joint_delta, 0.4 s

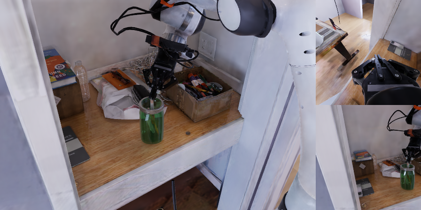R joints 11 30 -25 -100 46 87 30, 541 60 213, -34 68 -65, 87 48 6, 7. Camera -81 509 756, 64 -48 -60, -60 -80 0

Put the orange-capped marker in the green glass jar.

R478552518533534514473493
